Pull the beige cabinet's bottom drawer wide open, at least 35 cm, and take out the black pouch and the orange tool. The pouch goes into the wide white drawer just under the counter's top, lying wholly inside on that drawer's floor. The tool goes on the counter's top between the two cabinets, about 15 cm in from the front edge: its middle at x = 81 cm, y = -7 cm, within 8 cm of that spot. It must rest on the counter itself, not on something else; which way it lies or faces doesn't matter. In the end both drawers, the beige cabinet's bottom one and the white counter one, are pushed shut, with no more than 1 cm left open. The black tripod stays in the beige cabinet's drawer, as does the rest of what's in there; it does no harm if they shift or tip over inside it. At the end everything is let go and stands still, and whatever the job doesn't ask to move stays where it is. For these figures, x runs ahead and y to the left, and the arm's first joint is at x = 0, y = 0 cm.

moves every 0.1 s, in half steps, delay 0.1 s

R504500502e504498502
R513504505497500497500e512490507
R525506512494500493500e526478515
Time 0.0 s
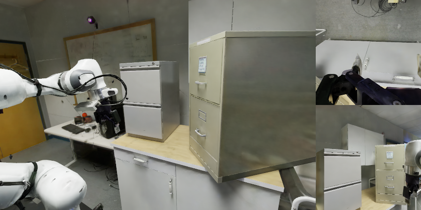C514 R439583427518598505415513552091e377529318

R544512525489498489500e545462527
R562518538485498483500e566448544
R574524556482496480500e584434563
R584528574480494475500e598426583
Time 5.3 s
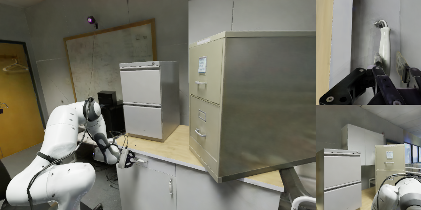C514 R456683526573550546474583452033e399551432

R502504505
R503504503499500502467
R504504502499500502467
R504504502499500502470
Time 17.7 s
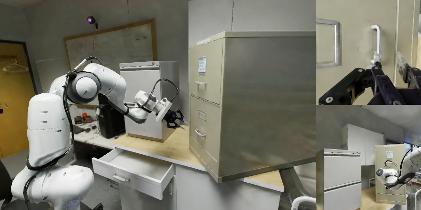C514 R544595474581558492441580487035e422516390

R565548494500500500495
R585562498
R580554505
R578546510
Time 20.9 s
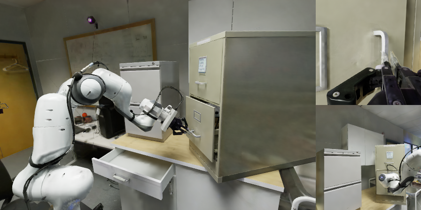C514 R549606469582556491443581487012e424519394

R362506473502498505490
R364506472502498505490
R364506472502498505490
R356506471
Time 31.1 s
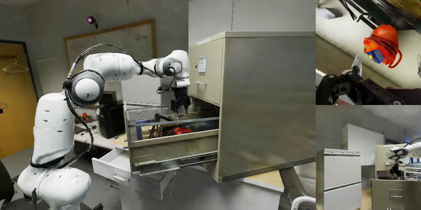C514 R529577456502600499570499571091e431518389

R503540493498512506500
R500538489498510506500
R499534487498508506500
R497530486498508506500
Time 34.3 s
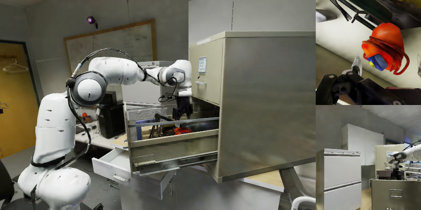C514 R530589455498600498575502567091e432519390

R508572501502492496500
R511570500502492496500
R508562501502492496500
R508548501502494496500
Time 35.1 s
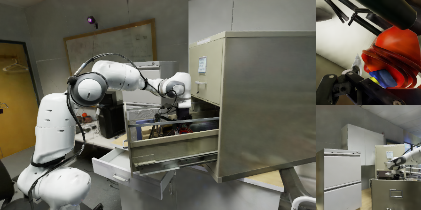C514 R529604454498600497574503567091e432519391

R513524505502494496500
R513524505502494496500
R512522507502494496500
R512518507502494496500
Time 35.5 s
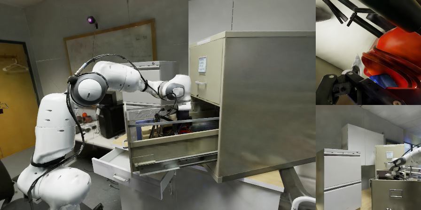C514 R529607454498600497574503567091e432519391

R513514505502494496500
R513510505502494496500
R515508506502494496500
R513506505502494496500
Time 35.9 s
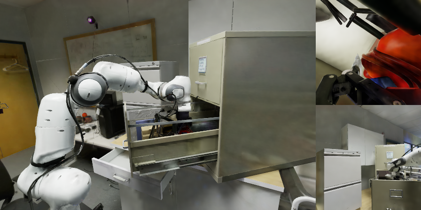C514 R529608454499600497574503567091e432519391

R513506505502494496500
R511506505
R510504502
R508504501
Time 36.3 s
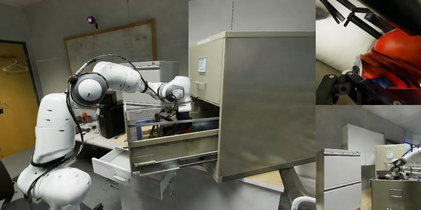C514 R530609455500600498573502569091e432519391

R506502500
R504500500
hold
hold
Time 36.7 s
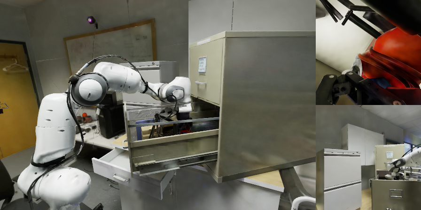C514 R531609455500600498572501569091e432519391

hold
hold
R502496501
R502496501
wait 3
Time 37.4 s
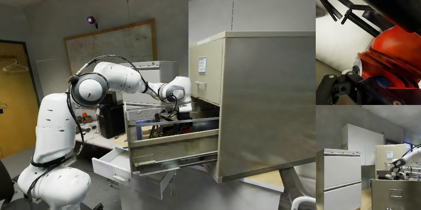C514 R531609455501600498572501569091e432519391

hold
hold
R498502499499500502460
R498502499499500502460
R498500499499500502460
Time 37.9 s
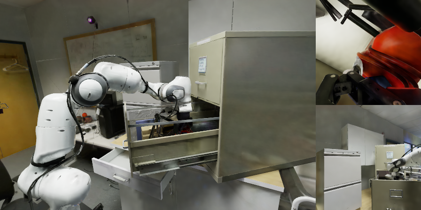C514 R531609455501600498572501569084e432519391

R500500500499500502460
R500500500499500502460
R500500500499500502460
hold
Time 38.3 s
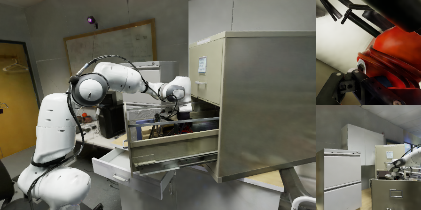C514 R531609455500600498572501569079e432520392

hold
hold
hold
R509476495
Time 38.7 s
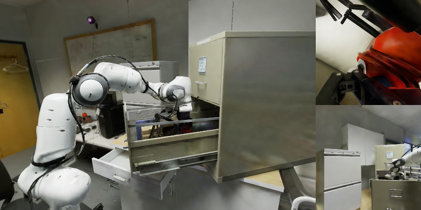C514 R531609455500600497572502569079e432520392

R519450491
R523408490
R525368497
R518338508506500496490
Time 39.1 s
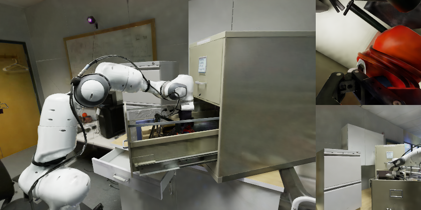C514 R532607453498600495572504569079e433520393

R511322515507498494490
R494322534508496486490
R481328553507492479490
R466336572507488468490
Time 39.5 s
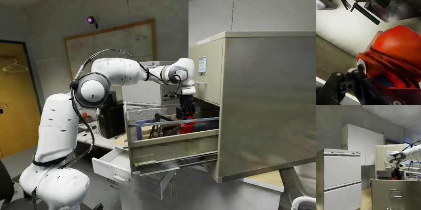C514 R534584454500600497571502570079e434520392

R453340582506486459490
R460380561505492467490
R456382566507492462490
R460382570509490458490
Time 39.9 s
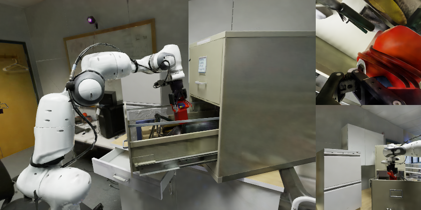C514 R528566465514599498565492576079e429518391

R455376588510488450490
R443374606511484448490
R441390606511484453490
R449408598510486459490
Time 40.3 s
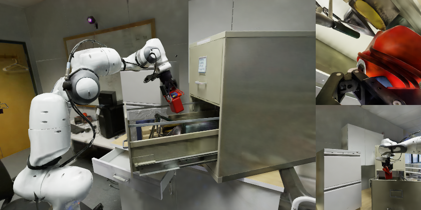C514 R521553478534594499556480581079e424516389

R460422587510488465490
R479436563510492471490
R482442566509492473490
R480446576509490473490
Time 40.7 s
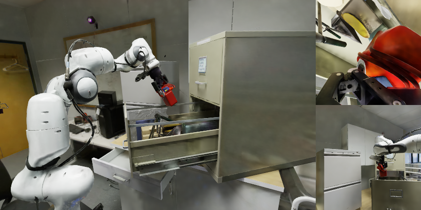C514 R513547490545589502547474584079e420516390

R475446592510490471490
R479450582510492476490
R478460586508492475490
R478468590507492477490
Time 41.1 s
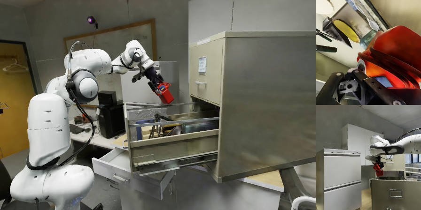C514 R508546499551586505541471586079e419517393

R475472598508490475490
R481470583509492478490
R479484578507492479490
R477496571505494478490
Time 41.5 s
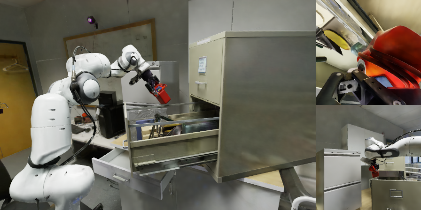C514 R503549509555583506536470588079e417519399

R474506574505494478490
R476504564506496481490
R475522557505496483490
R475538550502498484490
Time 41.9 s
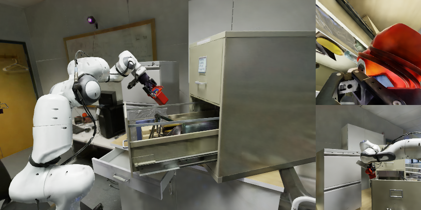C514 R499555517559580505532470590079e416522403

R476544548501498481490
R479526541503496482490
R477526536504496484490
R476528531504496484490
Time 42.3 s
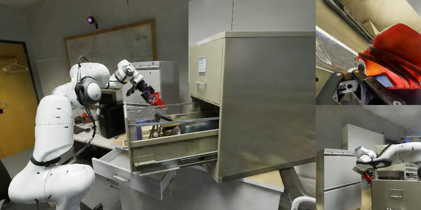C514 R496567522562578501532474591079e414525408

R475538529502496484490
R479524526504496484490
R476532527502496484490
R477536525502496484490
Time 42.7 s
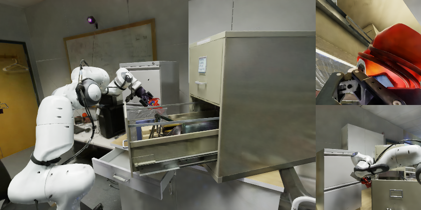C514 R493578524564576497532476592079e412526411

R475544524502496484490
R477530523503496486490
R478534521503496486490
R479536519502496486490
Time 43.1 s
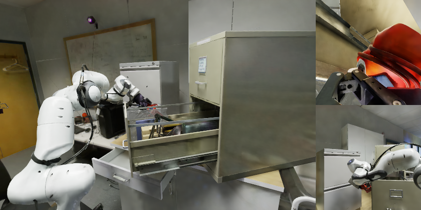C514 R490588525567574493533479592079e410529413

R477544519502496486490
R481530520502494486490
R481534520502494486490
R481536520502496486490
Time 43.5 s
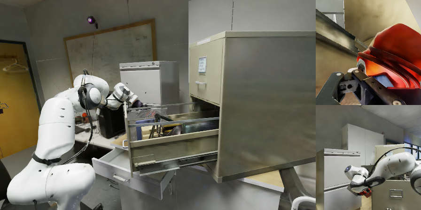C514 R487601525568572489534482593079e409532417

R482544518500496485490
R483530519502496486490
R487534521501494483490
R490538520501494483490
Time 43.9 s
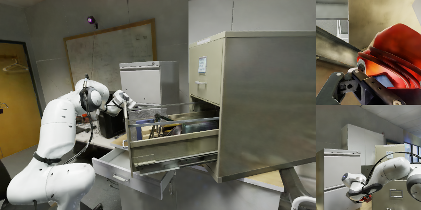C514 R485613525570569485535485593079e407536421

R490546520499494482490
R490532520500494485490
R497534518499494482490
R505534519497494481490
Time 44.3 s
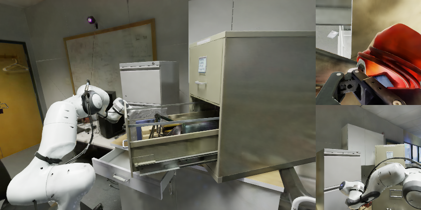C514 R484624524572566481535488593079e406541425

R511540522494494478490
R509522525497492481490
R529516525494492478490
R547508522493490475490
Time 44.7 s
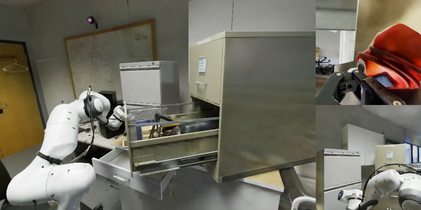C514 R485638522576561476535493593079e405548430

R551492523495490476490
R570478518493490475490
R582462516494488474490
R591452516492488473490
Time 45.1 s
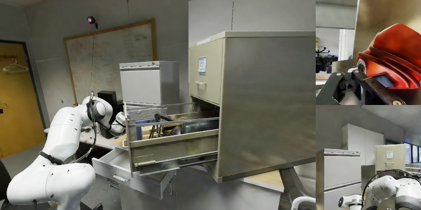C514 R493645520580554473534497594079e406555434

R591460516491486475490
R581470518492486477490
R569476522491484479490
R557474525492484482490
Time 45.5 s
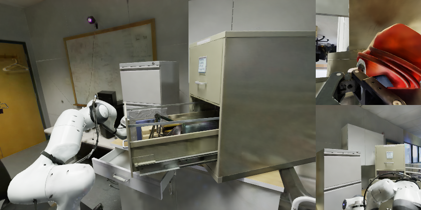C514 R505646517584545471533500594079e409559436

R537482530495486487490
R523488533497486490490
R515492532499488493490
R511496531500488494490
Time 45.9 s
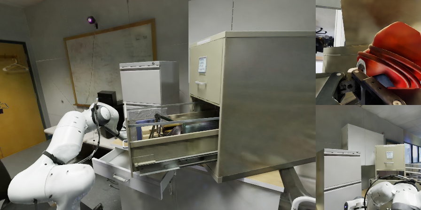C514 R511647516587540471532501595079e410563438

R509500530500488496490
R510504528502490496490
R511508526502490496490
R511508526502490496490
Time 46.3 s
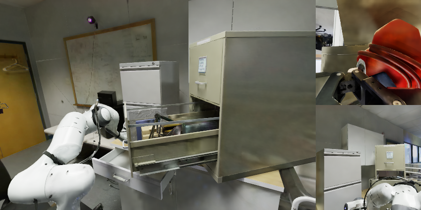C514 R512648517587539471531502595079e410565438

R507504525502490496490
R507500525503490497490
R505496526503490497490
R503496525503490499490
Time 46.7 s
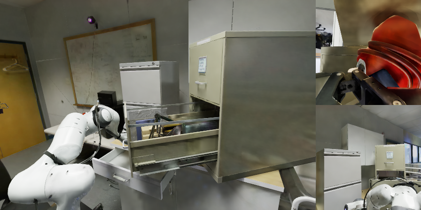C514 R513650517588538471531503595079e410566439

R503496525503490499490
R503496525503490499490
R503496525503490499490
R501496520503492499490
R499496513
R497496507
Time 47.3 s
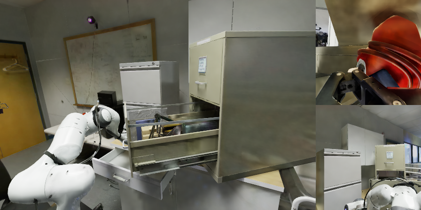C514 R514650519589538474527502596079e410566439

R495496502
R496496500
R494496500
R494496498
R494496498
R497496497
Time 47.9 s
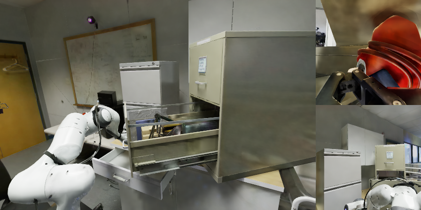C514 R513650520589538476526501597079e410566439

R498496495
R498496495
R499496493
R500496494
R500496494500502500514
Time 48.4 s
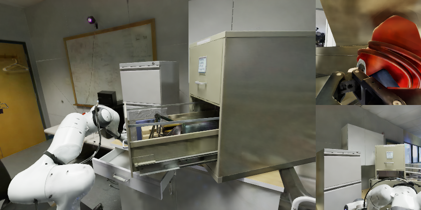C514 R513650521589538476526501597079e410566439

R500496494500502500513
R500496494500502500513
R499498493500502500506
R497504492
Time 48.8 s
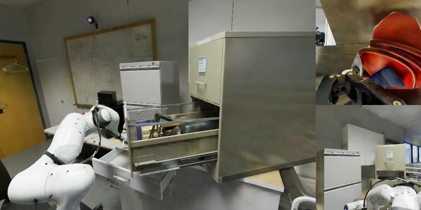C514 R513649521590537476526500597091e410566439

R497504492
R497504492
R498504495
R497504497
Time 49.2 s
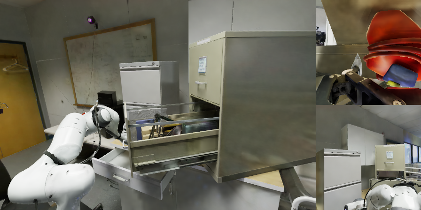C514 R513649520590537475526500597091e410566439

R496502498
R496502498
R494490500
R491476501
R486454503
R481438503
R474418506
